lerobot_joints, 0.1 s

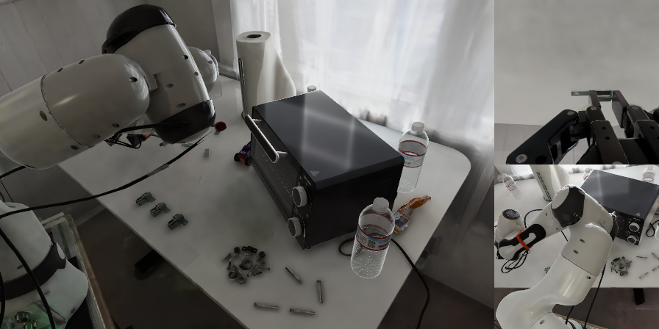R joints -18 72 60 -128 -63 159 -40, 237 516 47, -35 53 -78, -84 -54 1, 21. Camera 190 -541 647, 35 70 -62, 86 -51 -9
{"j1.pos": -17.6, "j2.pos": 71.9, "j3.pos": 60.1, "j4.pos": -127.6, "j5.pos": -63.5, "j6.pos": 159.4, "j7.pos": -39.9, "grip.pos": 24}

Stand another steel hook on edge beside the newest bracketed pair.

{"j1.pos": -16.5, "j2.pos": 57.8, "j3.pos": 63.9, "j4.pos": -131.9, "j5.pos": -61.2, "j6.pos": 149.1, "j7.pos": -28.0, "grip.pos": 0}
